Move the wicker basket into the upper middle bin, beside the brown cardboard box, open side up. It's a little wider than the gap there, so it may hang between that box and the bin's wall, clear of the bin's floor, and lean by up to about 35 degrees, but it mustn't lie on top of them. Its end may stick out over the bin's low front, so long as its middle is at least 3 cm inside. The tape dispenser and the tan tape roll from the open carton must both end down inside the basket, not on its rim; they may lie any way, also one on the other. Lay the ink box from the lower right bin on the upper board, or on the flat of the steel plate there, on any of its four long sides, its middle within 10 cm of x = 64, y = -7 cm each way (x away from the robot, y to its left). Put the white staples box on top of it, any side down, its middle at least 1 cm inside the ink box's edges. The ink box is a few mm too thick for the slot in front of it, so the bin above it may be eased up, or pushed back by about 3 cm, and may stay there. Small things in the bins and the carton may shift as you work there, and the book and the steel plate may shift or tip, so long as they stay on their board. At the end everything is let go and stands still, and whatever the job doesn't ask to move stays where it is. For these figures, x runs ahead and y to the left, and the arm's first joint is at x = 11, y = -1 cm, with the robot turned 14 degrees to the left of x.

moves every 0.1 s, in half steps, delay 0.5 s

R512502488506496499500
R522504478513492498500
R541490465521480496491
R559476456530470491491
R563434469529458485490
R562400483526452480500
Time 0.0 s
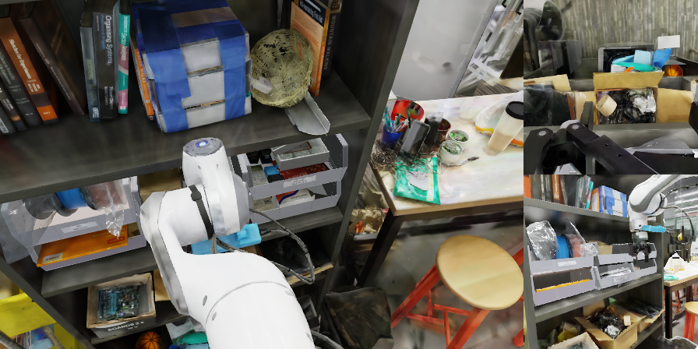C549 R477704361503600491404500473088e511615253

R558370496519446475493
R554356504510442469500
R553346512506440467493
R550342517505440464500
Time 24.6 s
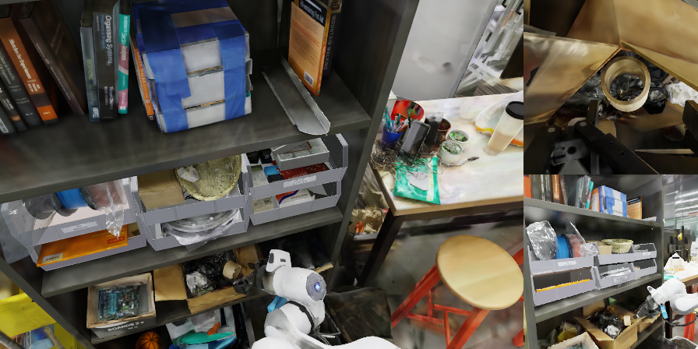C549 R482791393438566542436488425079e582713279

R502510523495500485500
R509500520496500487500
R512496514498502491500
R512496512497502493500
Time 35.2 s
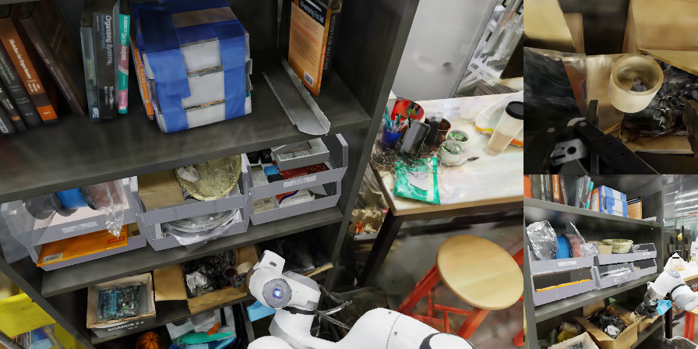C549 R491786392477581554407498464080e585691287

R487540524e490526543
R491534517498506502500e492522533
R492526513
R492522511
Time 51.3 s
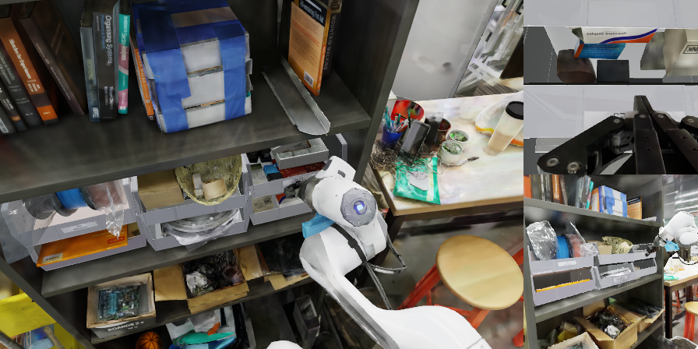C549 R526697414477568570405499470000e581674260

R507508516
R508508514
R508508514
R508508514
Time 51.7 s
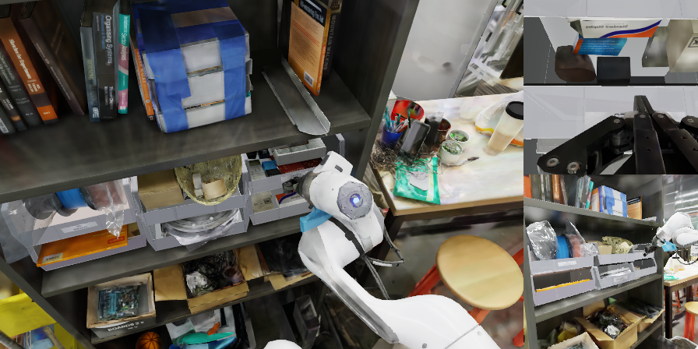C549 R525697417477568570405499470000e581672264

R506508511
R506508511
R506506511
R504504509
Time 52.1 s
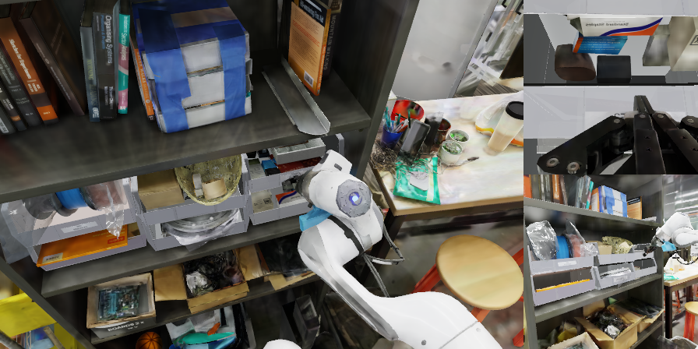C549 R524697418477568570405499470000e581671265

R503504507
R501502504
hold
hold
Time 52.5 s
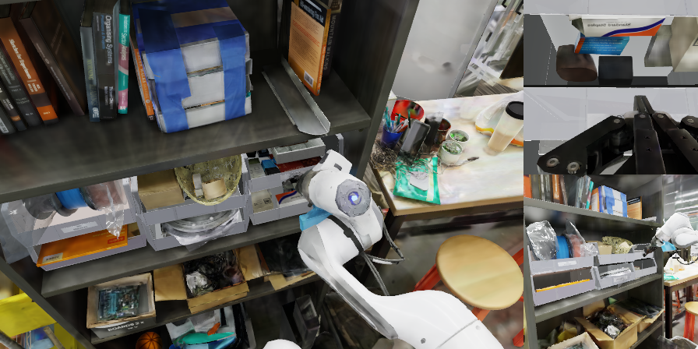C549 R525698419478568570404499471000e581670265

hold
hold
hold
R501500484
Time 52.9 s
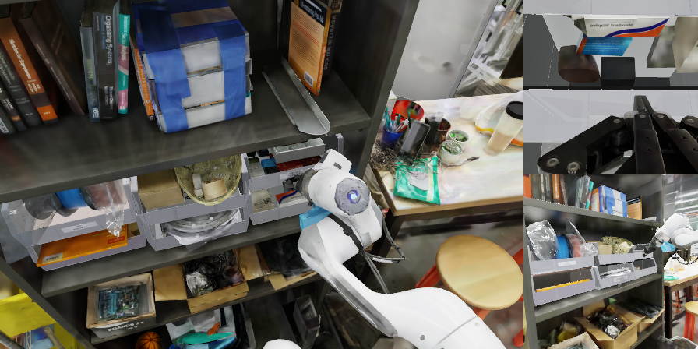C549 R525698420479568570404500471000e581669266

R502502466
R489512449502496500500
R474524432502492500500
R449538422502484500500
R432548418504478501500
R421550420504474501500
R418550424506474503500e499538453
R431540445506478503500e500530469
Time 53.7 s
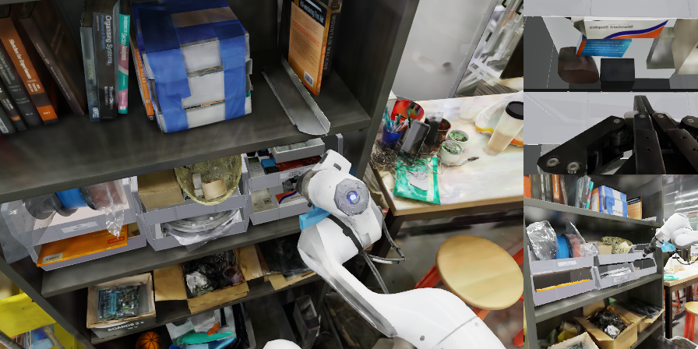C549 R525699419479569570404500471000e580668265

R448534462506482501500
R466528486506488499500
R475526504504492499500
R480520511504494501500
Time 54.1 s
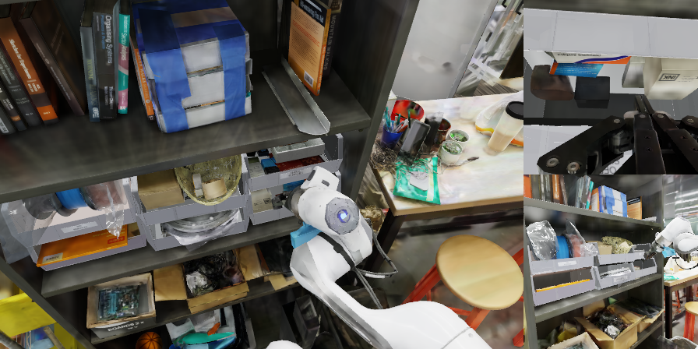C549 R516708411473569567407500464000e580670261

R485514517
R490506519
R492502519
R499500518
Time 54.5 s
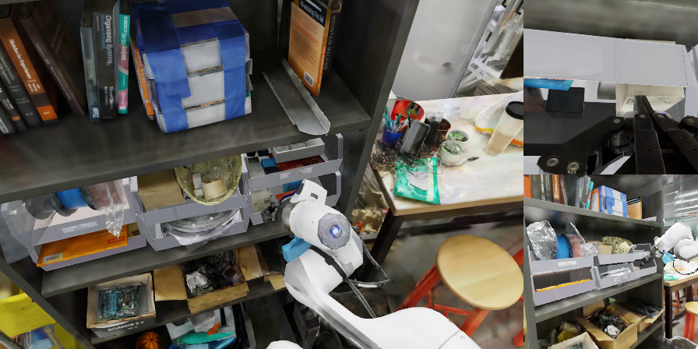C549 R509714407468568566410500457000e580671261

R503502517
R509502518
R513500519
R515498519
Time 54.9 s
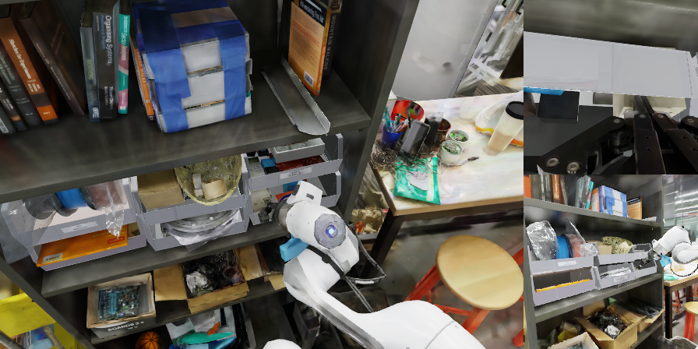C549 R507718410467567566411500455000e582673266

R515500519
R515500519
R517502519
R515502517
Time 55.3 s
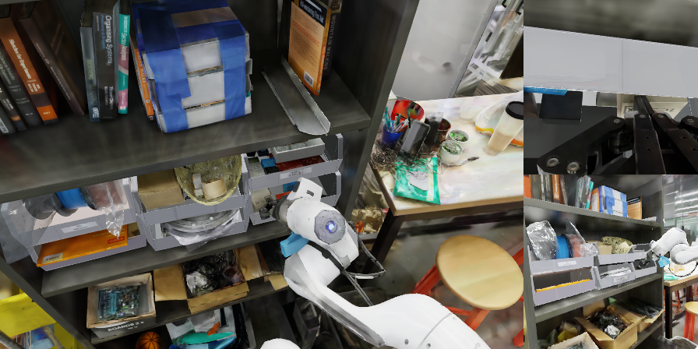C549 R507719414467567566410500456000e582673270

R514502515
R507500507
hold
R499498496
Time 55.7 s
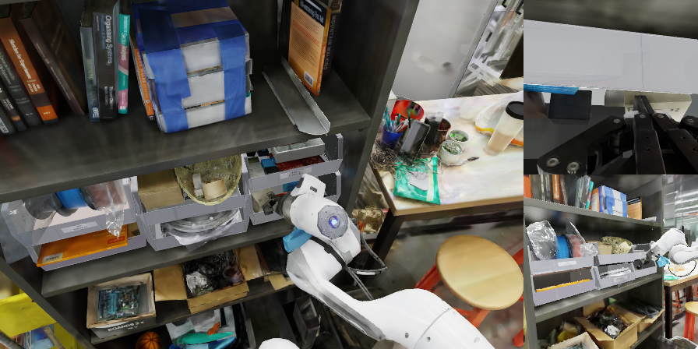C549 R510719418468567567410500457000e583673272

R497496493
R498490487500492502500
R499484482498492502500
R505470470498488502514
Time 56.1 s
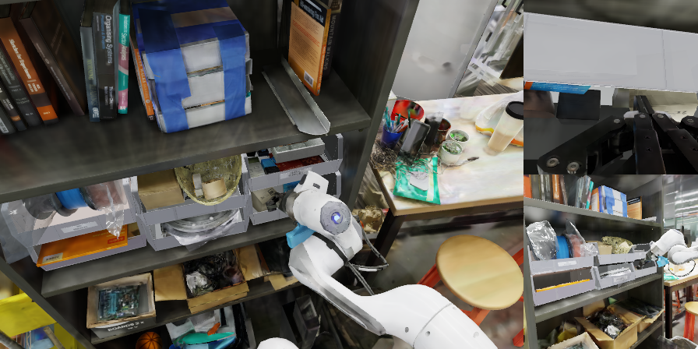C549 R512720421469567567410500457000e583674274

R512456459498486500506
R517448450494484497540e495504440
R521446443493480495532e493506438
R519452442491480492540
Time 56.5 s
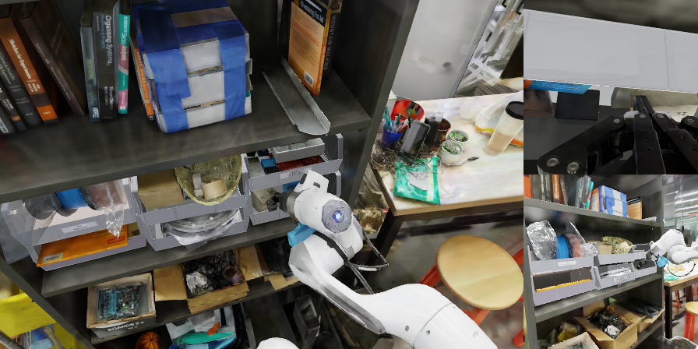C549 R512720421467567566411501455000e583674274

R516456446491480492540
R506472456493486495540
R500484467494490497540
R496494475496494497536
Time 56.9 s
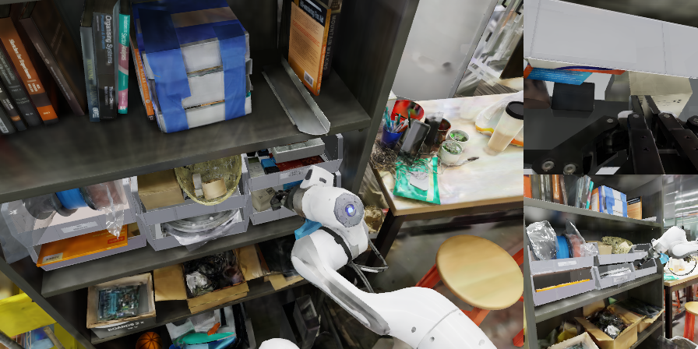C549 R514715418462568563414499449013e583674271

R496496479496496499527
R498496479496498499518
R498496479496498499510
R497496481
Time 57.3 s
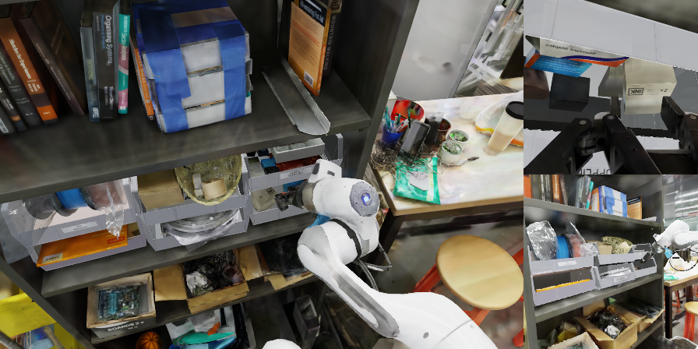C549 R517709414459571558419500442048e582673266

R499496486
R500498490
R501500494
hold
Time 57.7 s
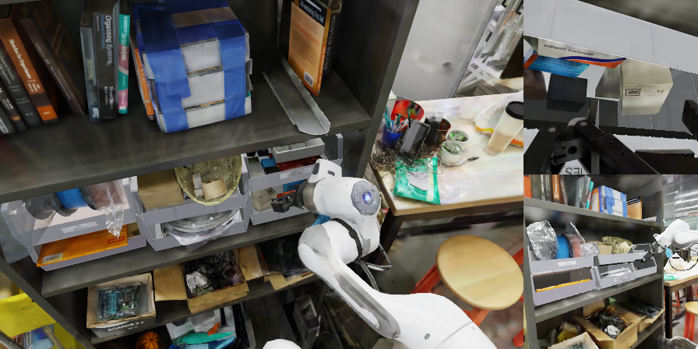C549 R516709413459571556419500441079e582674265

hold
hold
hold
R490512510500498502500
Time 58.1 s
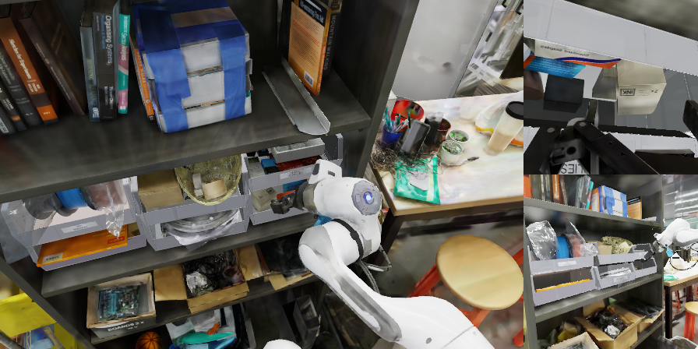C549 R516708411458572556420500440080e582675264

R482522519499496506500
R470536529496492509496
R460544541495490513500e510506565
R456546553497488516494e511508575
R457544559499490516500
R465540557502492513500
R472534554502496509500
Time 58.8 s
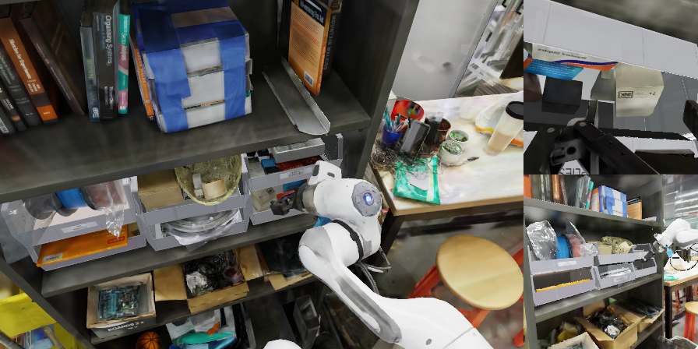C549 R515710411458572555420499440080e582676265

R477528547503498507500e498490553
R482524543503502505500e498484546
R485524540
R486526540
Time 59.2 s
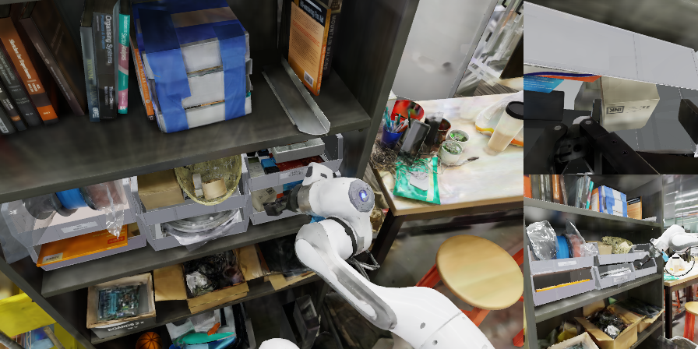C549 R509717414450571549425492435073e584678272

R488528541
R490530541505504497500
R495522536505504495500
R502514531505506495500
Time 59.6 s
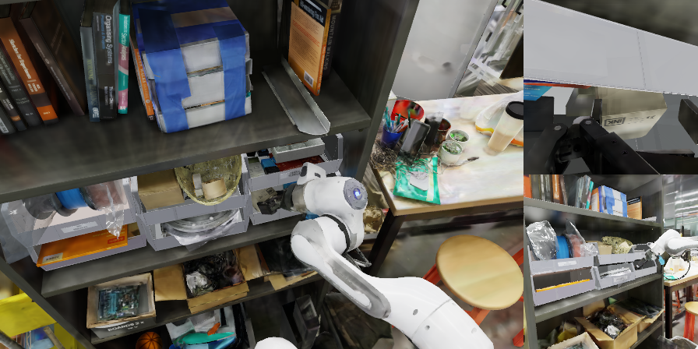C549 R504721418446570547427488433073e584679279

R507508528505506495500
R509506526505506495500
R510506524505506495500
R508506524505506495500
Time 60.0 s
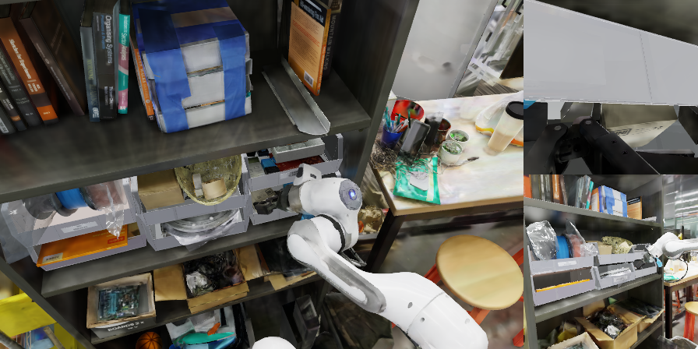C549 R502725420444569546427487433073e584680282

R505506519503506496500
R501504514
R502502509
R503500505
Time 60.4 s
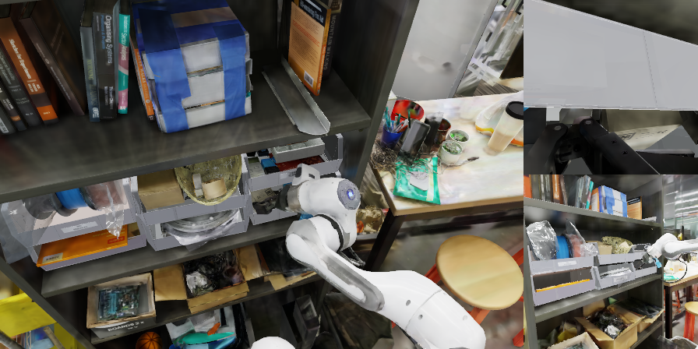C549 R501725421444569547427487432073e584679284

hold
hold
hold
hold
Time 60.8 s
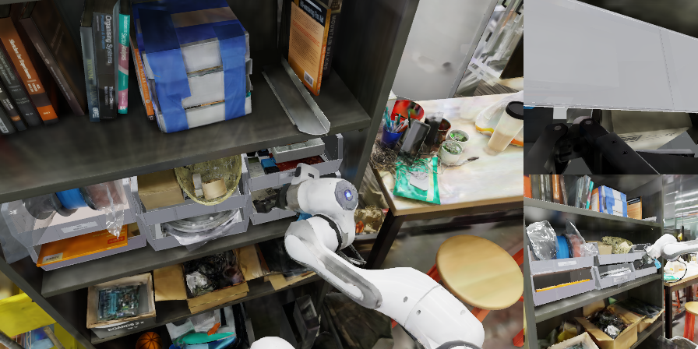C549 R502726424446569549426490434073e584678285

hold
hold
hold
hold
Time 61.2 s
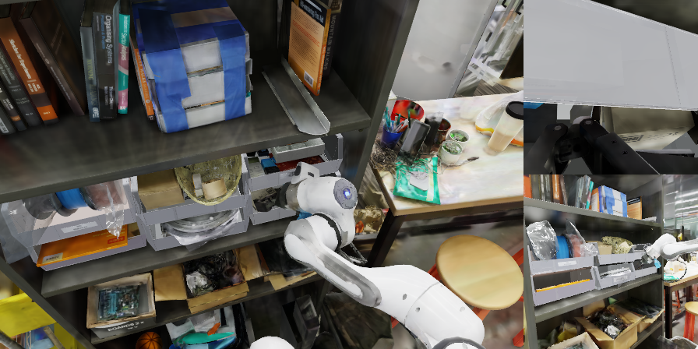C549 R502726424447569549425490434073e583676286

hold
R498498498500498500460
R498498498500498500460
R498498498500498500460
R498498498500498500460
R498498498500498500460
R498498498500498500460
R503486496508504503460
R505474495515510505490
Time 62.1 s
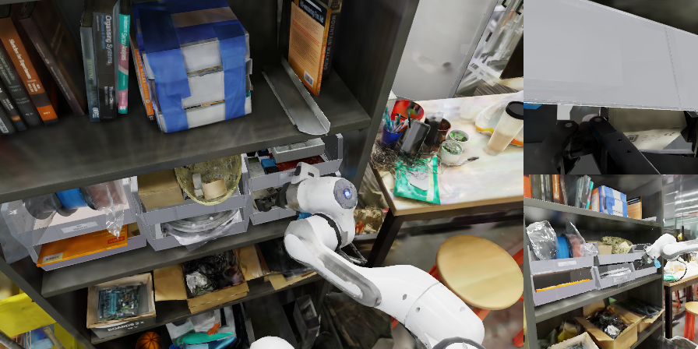C549 R502726424447569549425490434061e583676286

R510460492523514508490
R510456488527518509490
R515458486527522509490
R516464489526524511490
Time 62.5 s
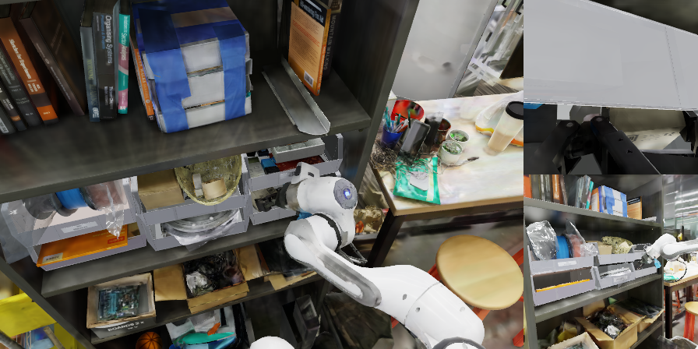C549 R502726424447569549425490434060e583677286

R518474491525528509490
R521480494523530508490
R523484498521530508490
R526480501521530510490
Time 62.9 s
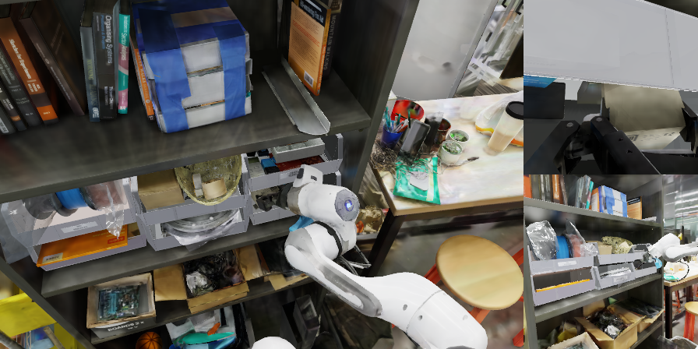C549 R504721425449561560421495438060e584677282

R529476507522530512490
R529474509522530514490
R523476508516522513490e506578477
R515476505510514512490e503548484
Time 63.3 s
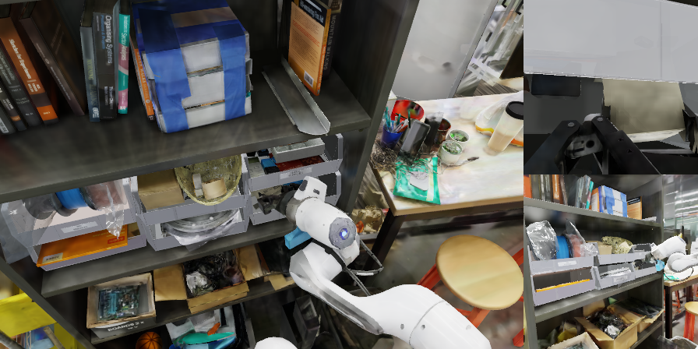C549 R506717424455551573414499448058e584676278

R512480502505508507490
R510486502502506502490
R508488501
R508488501
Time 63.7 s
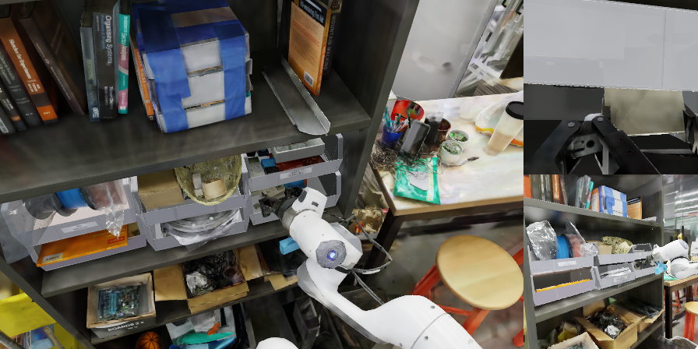C549 R509717424466542584408502462058e585684275

R506490499
R504494499
hold
hold
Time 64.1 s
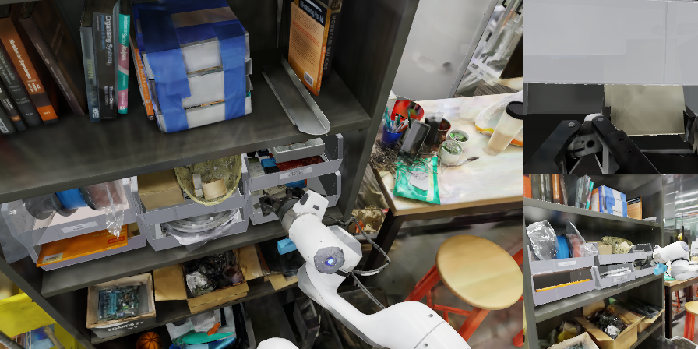C549 R510715424468538587406500465058e585690274

hold
hold
hold
hold
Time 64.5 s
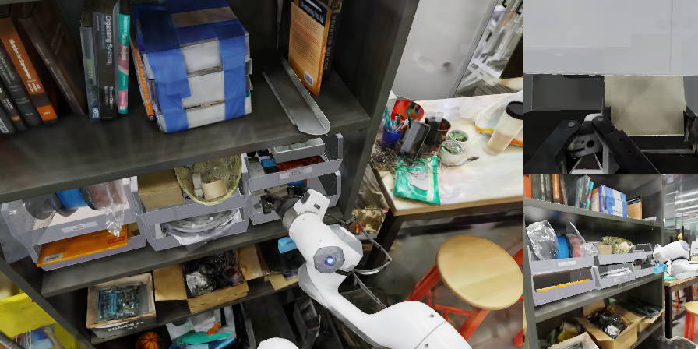C549 R511714425469538587406500467058e585690273

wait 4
R498500498488502498490
R501498496479504494490
R502494490459506490490
R503492486446508484490e452282520
R503496484445508478490e443280520
R503498486450508474490
R502498490465504479490
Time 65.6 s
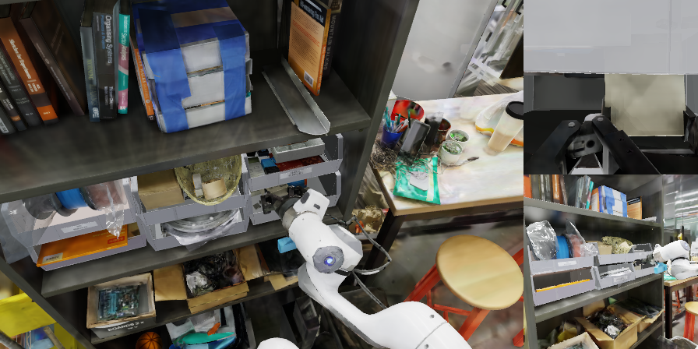C549 R511714424470539587405499468058e585688273

R501498494480502486490
R502500498491498492490
R504500501
R506498501494498499490
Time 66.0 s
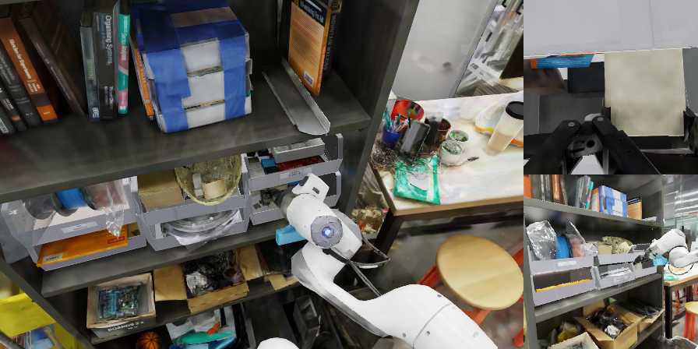C549 R511712423474559577404493473058e582671274

R506496499492498499490
R510492492485498495490
R511488486479498490490
R512482478483498491490
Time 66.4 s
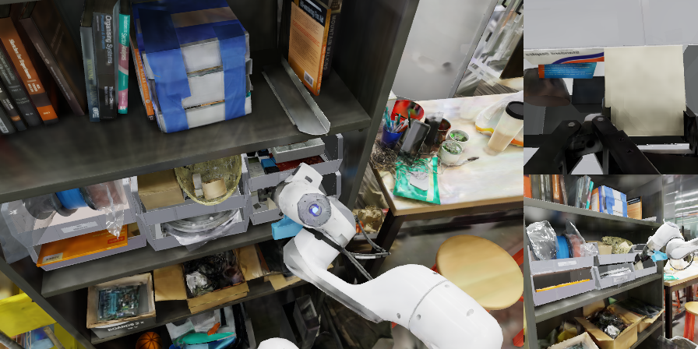C549 R511712422481569570403498476058e577656276

R513480472487500492490
R514480468495500495490
R513480462
R515476452
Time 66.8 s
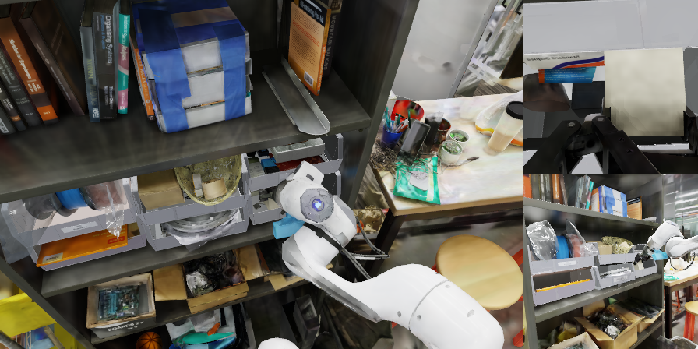C549 R511712420480572566403496475058e576655275

R516472444
R516470434502498500490
R516468426504498503490
R517468420505496505490
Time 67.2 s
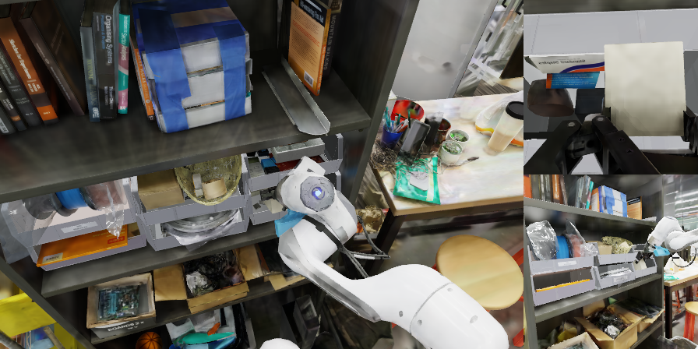C549 R513709417482577561403498475058e575653271

R515468417505496505490
R514454411505494505490
R513442407505490507490
R515420397504488509490
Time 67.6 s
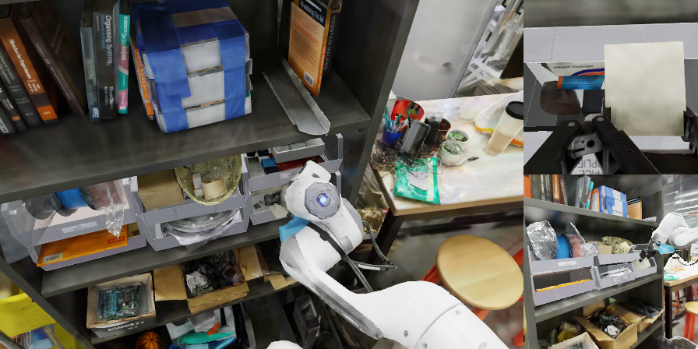C549 R516706409484577562403499476058e573653262

R516406389504484509490
R514388393506484509490
R508378400506484509490e464576418
R498364420509488508490e469536446
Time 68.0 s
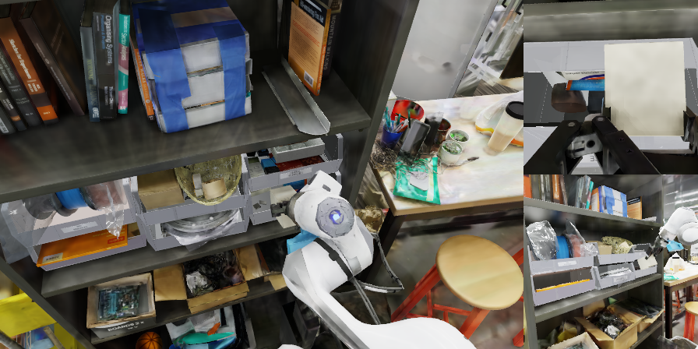C549 R520701398484576563403499476058e571659246

R495354440509490506490
R493342460508494503490
R489336472508494503490e495452513
R488330479506494503490e498438524
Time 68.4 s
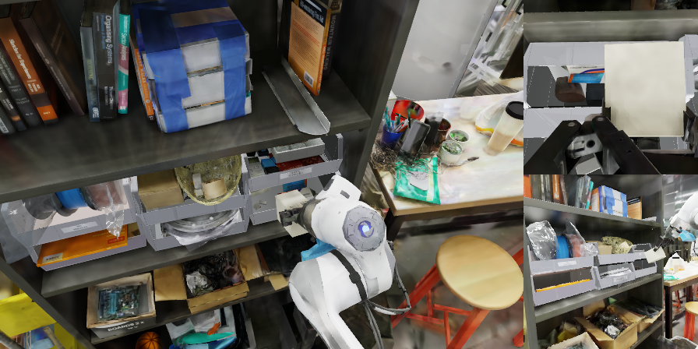C549 R524687383479575563404497471058e566670231

R487328483506496503490
R487330495504498503490
R483334505506498503490
R477352536511504504490
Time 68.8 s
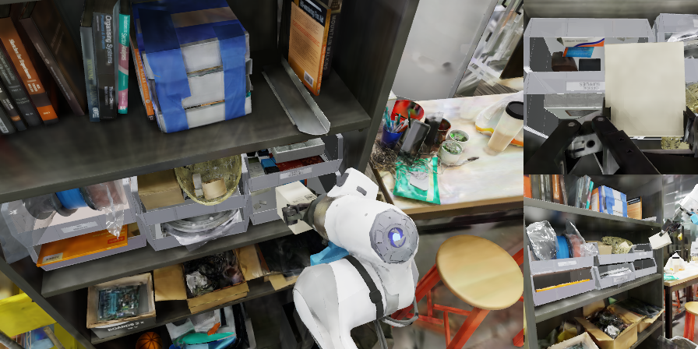C549 R523664373475570567405496469058e562673224

R472368562515508505490
R465400591519512508490
R463424613523514508490
R465462626521512508490
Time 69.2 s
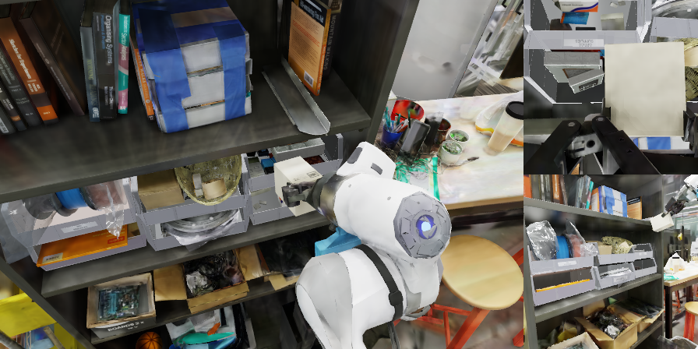C549 R521639368473565571405497468058e560667226

R468492630519508508490
R471516625515504507490
R473526615513502506490
R473528601509502506490
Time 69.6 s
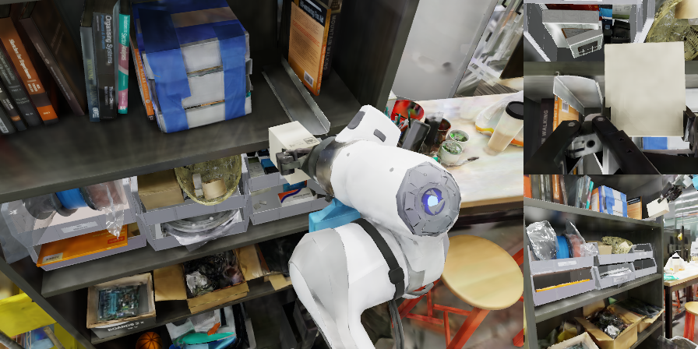C549 R519623372474559577405498469058e560659230

R475528589505502505490
R479524571503502505490
R483522558503502505490
R488522543504504503490
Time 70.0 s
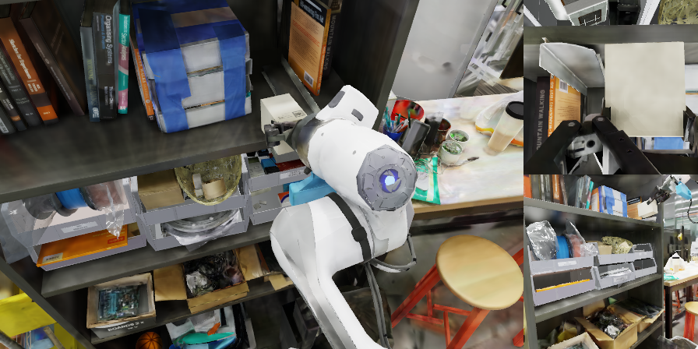C549 R513620390476549583404499473058e559649237

R490522533
R494514523e505496517
R497510518e508498514
R497506516
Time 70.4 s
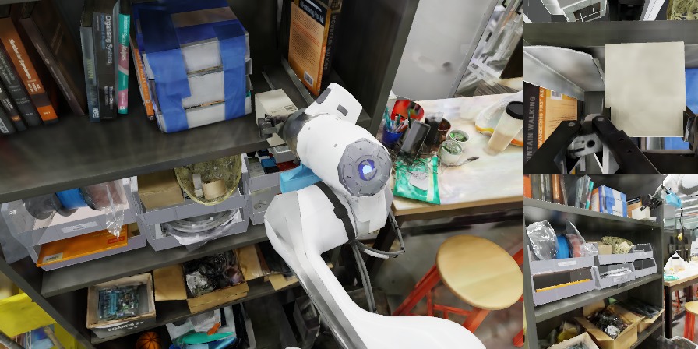C549 R510626401475548584404498472058e558643243

R495504513
R495504513
R494504513
R494502509
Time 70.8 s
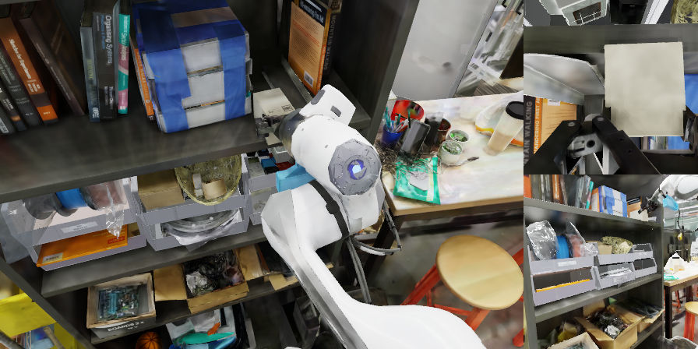C549 R510629404476547585404498473058e557641245

R495500505
hold
hold
hold
